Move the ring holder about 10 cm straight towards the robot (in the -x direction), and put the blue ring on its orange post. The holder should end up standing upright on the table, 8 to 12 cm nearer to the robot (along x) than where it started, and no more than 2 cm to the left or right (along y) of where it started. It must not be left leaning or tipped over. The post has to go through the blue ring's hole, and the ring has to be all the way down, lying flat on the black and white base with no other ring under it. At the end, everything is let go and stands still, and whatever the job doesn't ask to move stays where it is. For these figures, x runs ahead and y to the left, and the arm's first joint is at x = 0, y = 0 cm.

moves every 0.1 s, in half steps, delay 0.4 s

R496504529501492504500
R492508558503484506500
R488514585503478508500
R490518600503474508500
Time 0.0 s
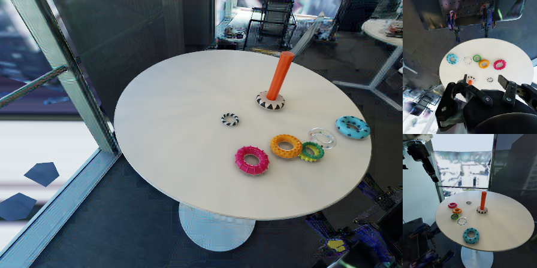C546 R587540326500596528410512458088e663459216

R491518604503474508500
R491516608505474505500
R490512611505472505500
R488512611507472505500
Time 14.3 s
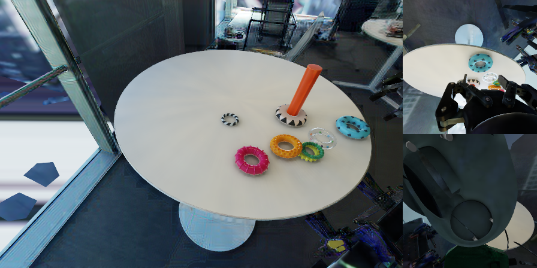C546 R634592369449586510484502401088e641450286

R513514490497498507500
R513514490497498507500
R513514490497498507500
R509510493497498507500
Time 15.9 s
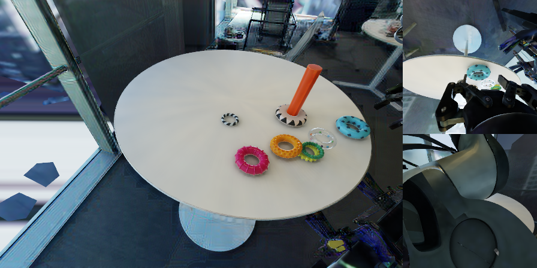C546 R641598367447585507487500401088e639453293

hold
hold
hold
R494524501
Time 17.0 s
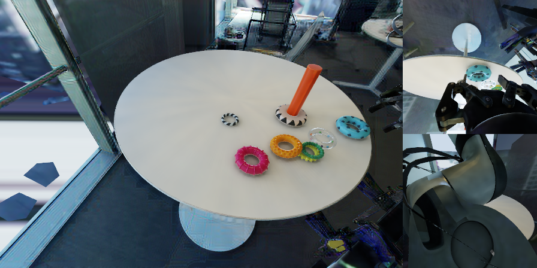C546 R638602367446584507486499401088e638455296

R503526508
R501524508
R499522506
R501522506
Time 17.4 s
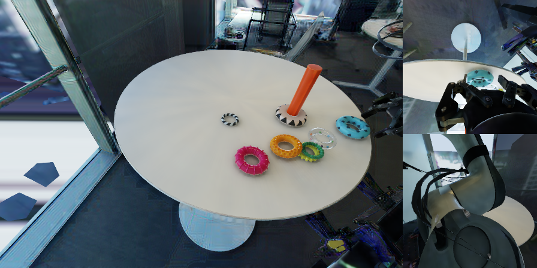C546 R636608367446584507485498401088e635458301

R503518506503502495500
R507512505503502495500
R509508505503500495500
R508504503503500495500
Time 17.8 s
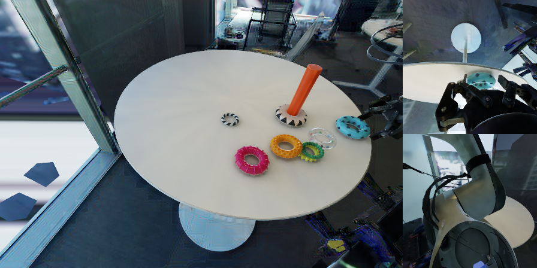C546 R635611367446584507485498401088e634460304

R508504503503500495500
R507504503
R506504501
R504504499
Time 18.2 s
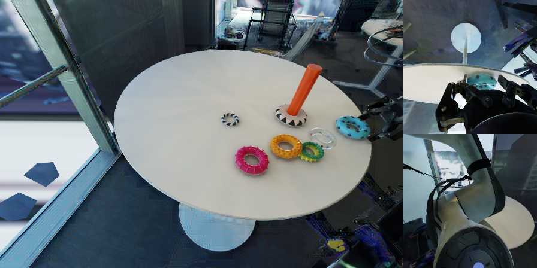C546 R635612367446584507485498401088e633461305

hold
hold
hold
hold
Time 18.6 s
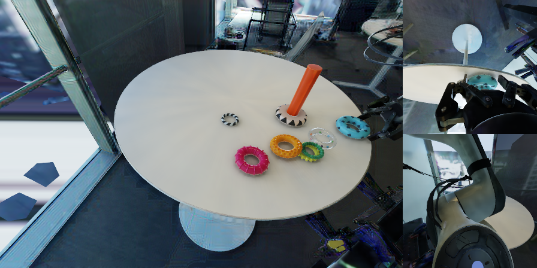C546 R636612368447584508485500401088e633461305

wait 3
R496498499
R492496501
R490496501
R488496502
R486496504
R482496505
R482494505
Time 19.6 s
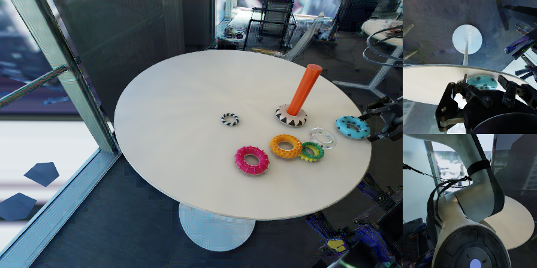C546 R636613368448585508485500401088e633461305

R482494505
R486494504
R488494504
R490492503
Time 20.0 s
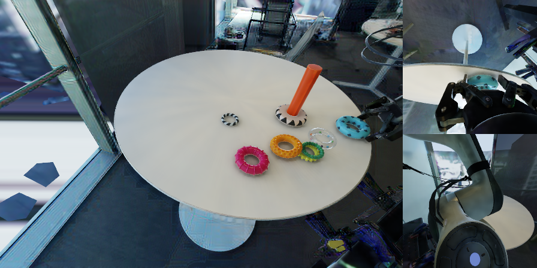C546 R634613368447585508485500401088e633461305

R492492503
R492492503
R492492503
R492492503
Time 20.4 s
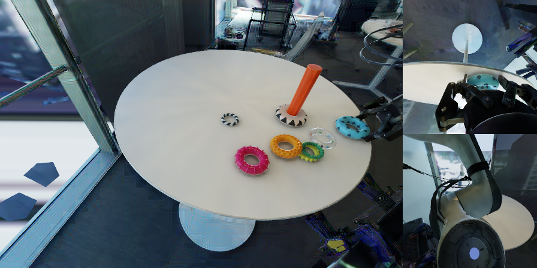C546 R633613368447585508485500401088e633461305

R494492503
R498494502
R502496500
R504498497
R504498497
hold
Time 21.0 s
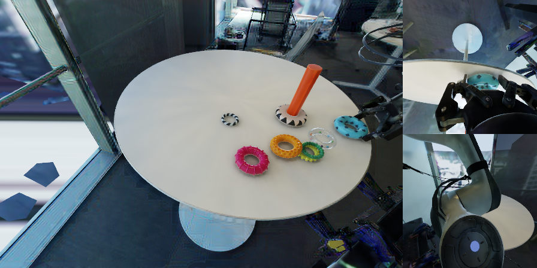C546 R632613369448585508485500401088e632461305

R499500496
R499500496
hold
R500500498500500500493
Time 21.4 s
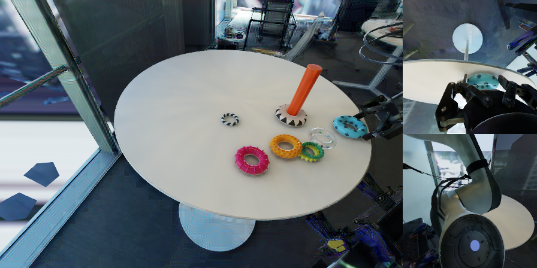C546 R632612369448585509484500401088e632460304

R500500498500500500493
R500500498500500500495
hold
hold
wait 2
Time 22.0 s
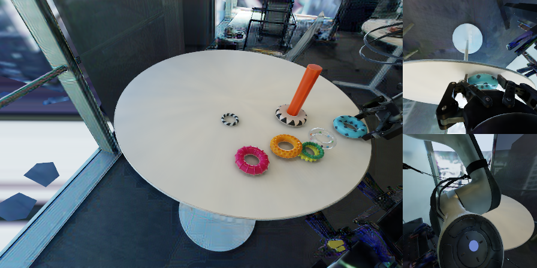C546 R632612369448585508484500401085e632460304

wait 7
R500500500500500500514
hold
R503498504500490500500
R507494505500480500500
R509494509500466500500
R512494514500454502500
R512498516500456502500
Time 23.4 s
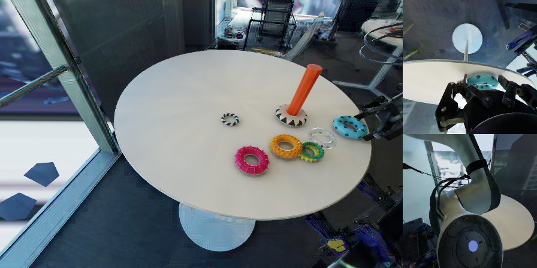C546 R632612368448585508484500401088e632460304

R514506516498460502500
R514514510498472502500
R513516504496482503500e508522531
R512516502497488505500e510518527
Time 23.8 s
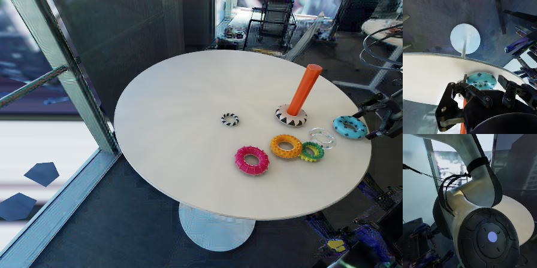C546 R632611369448586502498500400088e632460304

R508514501497490505500
R507512503497492505500
R505510503497492505500
R505510503499494504500
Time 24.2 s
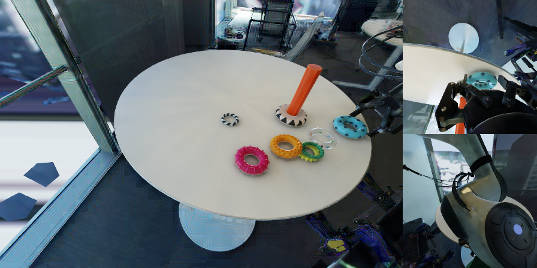C546 R633610370449586497508501400088e632461306

R504508501
R502506500
hold
hold
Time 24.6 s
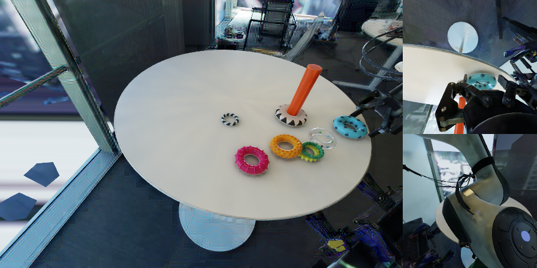C546 R634611370448585495511500401088e633462307

R498496500
R498496500
hold
hold
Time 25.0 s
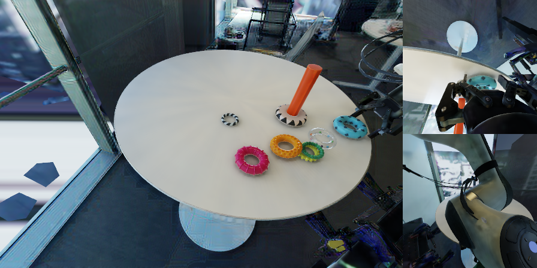C546 R634612370447585494512500401088e634464309

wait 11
R497500496
R493500497
R488500498
R484500498
R480500499
R480500499
R480502501
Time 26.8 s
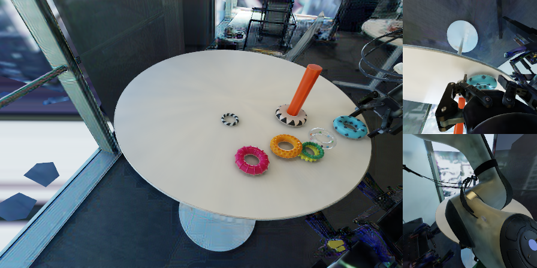C546 R634612370447585494512500401088e634463308

R482502503e507496495
R488502504e510496497
R495502505
R503502504
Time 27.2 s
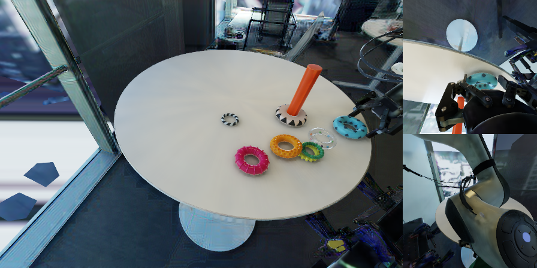C546 R631612370447584493514500401088e633463308

R507504505
R507504505
R505504503
hold
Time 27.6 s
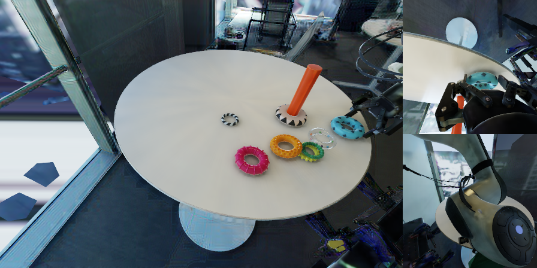C546 R629611369446584493514500401088e633463307

hold
hold
R498500500500500500493
R500500500500498500493
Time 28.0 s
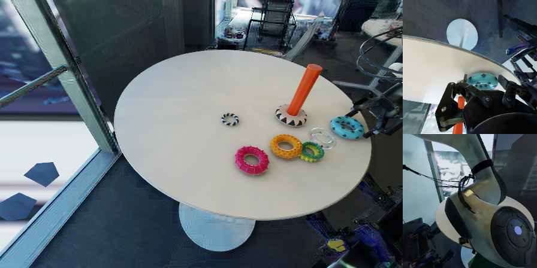C546 R630612370447585494512500401088e634462307

R500500500500498500495
hold
hold
hold
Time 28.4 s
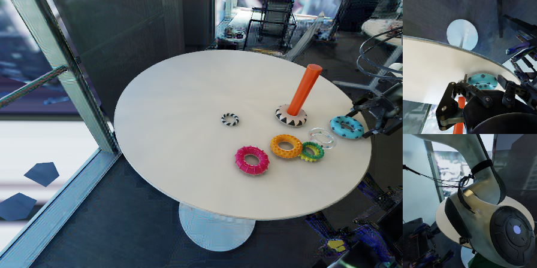C546 R630612370447585494512500401084e634462307

hold
hold
hold
hold
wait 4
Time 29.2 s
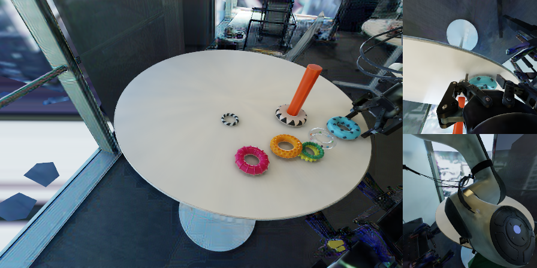C546 R630612370447585494512500401081e634462307

R498500502500500500507
R498498502500500500507
R498498500500510500505
R497496496498518500500
R495496491498532500500
R490498487500542500500
R490498487500536500500
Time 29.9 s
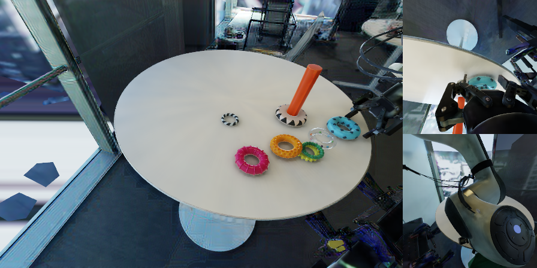C546 R630612370448585494512500401088e634462307

R488500486500530498500
R488500488500528498500
R491500491502524498500e506486483
R493500493500518498500e506490487
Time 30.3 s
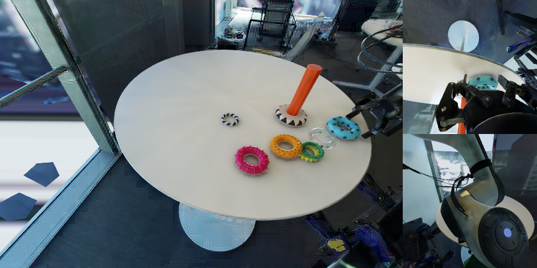C546 R629612369447585499501499400088e634461306

R497498494500512500500
R502498498500510500500
R504498499502510500500
R504500497500510500500
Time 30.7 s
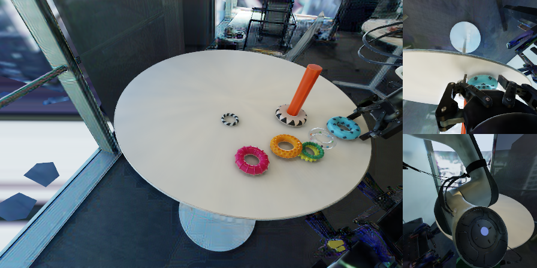C546 R628612368447585504492499400088e634460304

R502500498500508500500
hold
hold
hold
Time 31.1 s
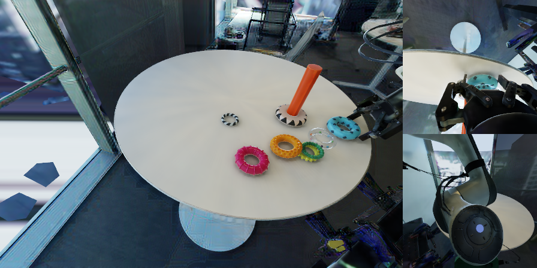C546 R628612368448585505490499401088e635459303

hold
hold
R496500501
R494500499
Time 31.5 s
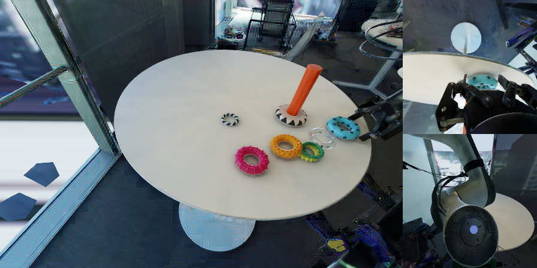C546 R628612368448585506487499401088e635459303

R490500499
R488500500
R486500502
R484500502
R484502502
R484502502
R488502502
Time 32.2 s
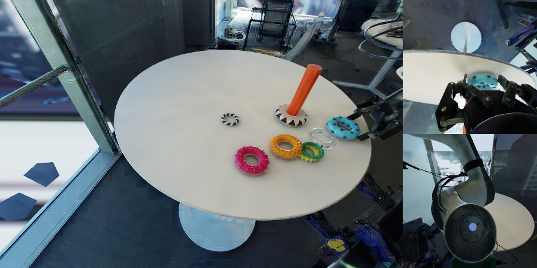C546 R627612368448585506487499401088e635459303

R492502501
R494502501
R496502501
R496502501
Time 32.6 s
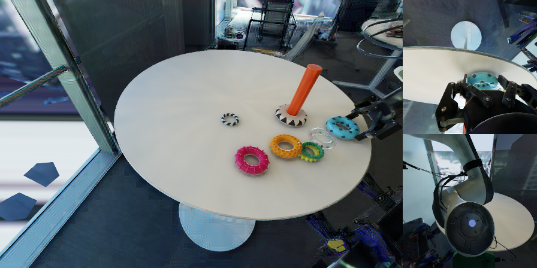C546 R625612368447585507487499401088e635459303

hold
hold
hold
R504500501
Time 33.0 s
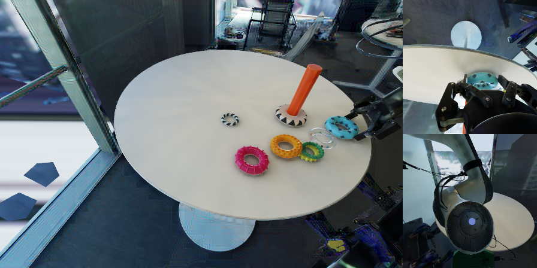C546 R624612368448585507487499401088e634459303

R504502499
hold
hold
R500502498500500500493
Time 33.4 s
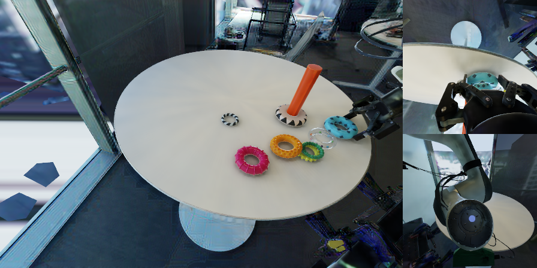C546 R623612368448585506487499401089e634459302

R500502498500500500493
R500502498500500500495
R500502498500500500495
R500502498500498500495
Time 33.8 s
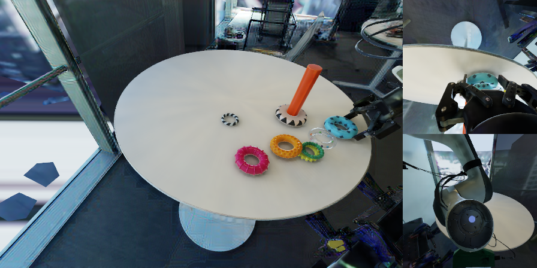C546 R624612368448585507487500401088e634459302

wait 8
R500470498500498500460
R500438498
R496394501500496500490
R488352504500494502490
R475326508501486504490
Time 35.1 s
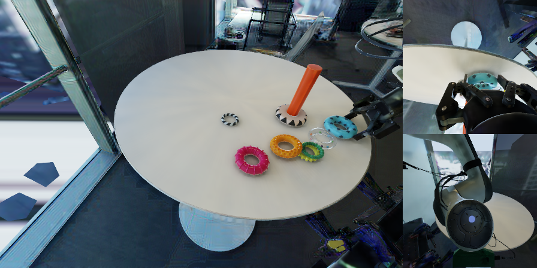C546 R624612368448585507487500401086e634458302

R476360501501490506490
R474362500501484506490
R473364498499478504490
R472354502496472503490
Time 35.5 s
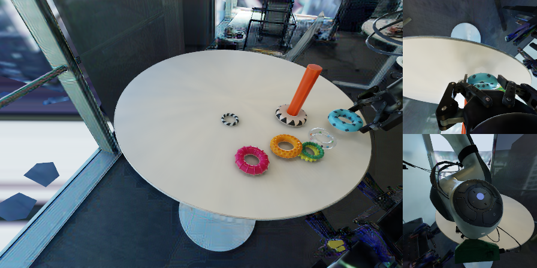C546 R624602369450586504492500400086e636454295

R462342518496468503490
R457338526498464500490
R443352538498460498490
R430370546498458498490
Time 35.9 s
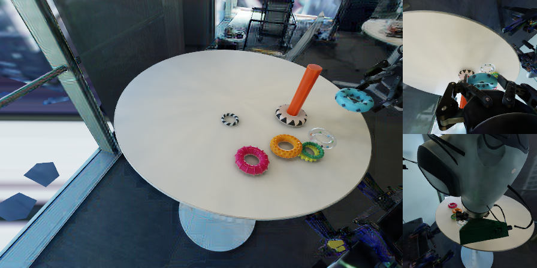C546 R619583370448585499504501400086e641449282

R423412551497460496490
R425450553495466495490
R437482553495470493490
R452498549495476493490
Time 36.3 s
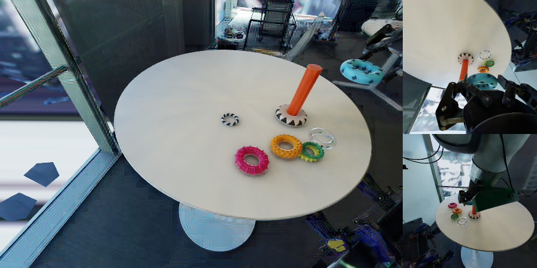C546 R611561373447584489524502403086e643447277

R464500544497478492490
R473498538497482494490
R479492533497484496490
R484490529499486496490
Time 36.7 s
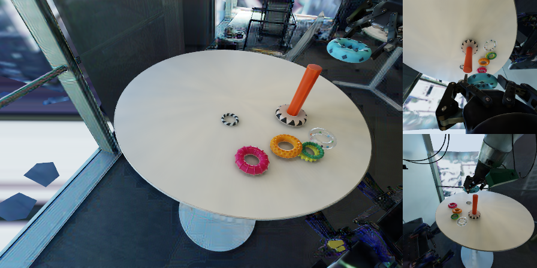C546 R598552379449584480540502408086e639448282

R487488524499488496490
R489490522499490496490
R491490520499490496490
R491490520499490496490
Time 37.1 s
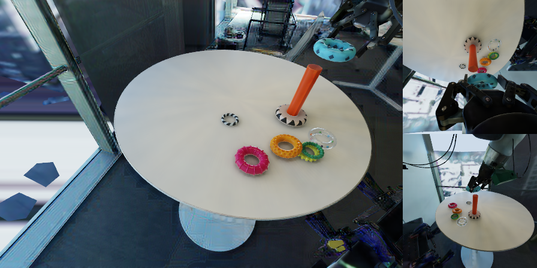C546 R592553383452584475547501412086e635451288

R492490517498490498490
R498492514498492498490
R502492512497494496490
R506492511
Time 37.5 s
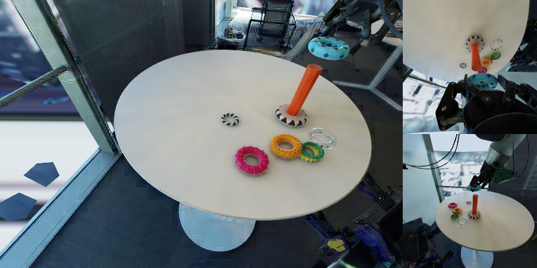C546 R589553385453584474551501414086e633453291

R505490509
R507490507
R507490507
R507490507
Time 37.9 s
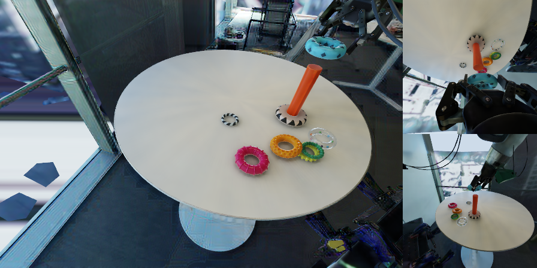C546 R588553386454584472553501415086e632454293

R507494505
R505498503
hold
hold
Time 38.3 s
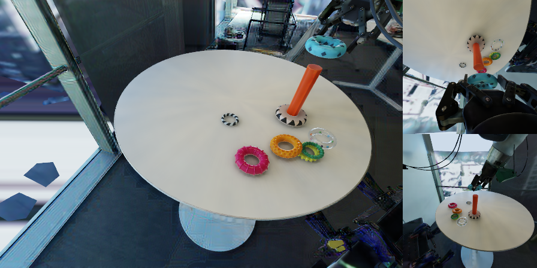C546 R588552386455585471554500416086e631454294

hold
hold
hold
hold
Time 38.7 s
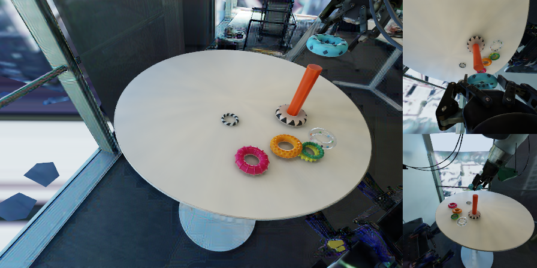C546 R589552387456585471555500416086e631454294

hold
R498500502
R497502505
R497502505
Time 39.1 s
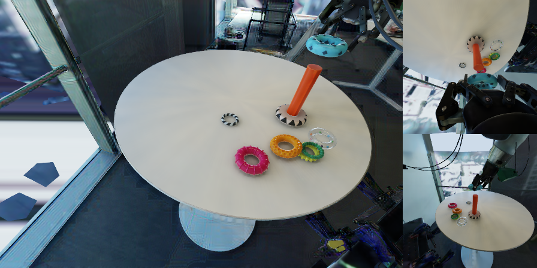C546 R589552387456585471554499416086e631454294

R497502505
R498504502
R498504502
R498502502
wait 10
R498500502
hold
hold
hold
hold
R498522502
R498544502
R496558503
R494566503
R494558501505500503490
